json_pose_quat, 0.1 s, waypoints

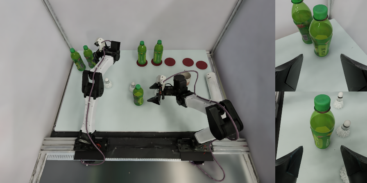R 276 -46 143, 16 96 -22, 99 -17 -1, 86. L 586 322 147, 43 88 -21, 90 -44 0, 85. Camera -178 4 939, 51 3 -86, 1 -100 -2
{"right": {"position": [0.276, -0.046, 0.143], "rotation": [0.405, -0.598, -0.502, -0.476], "gripper": 0.086}, "left": {"position": [0.586, 0.322, 0.147], "rotation": [0.332, -0.661, -0.411, -0.534], "gripper": 0.085}}

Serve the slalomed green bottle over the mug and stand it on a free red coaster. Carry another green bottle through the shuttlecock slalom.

{"right": {"position": [0.293, 0.001, 0.129], "rotation": [0.405, -0.593, -0.502, -0.483]}, "left": {"position": [0.615, 0.370, 0.130], "rotation": [0.333, -0.664, -0.408, -0.530]}}
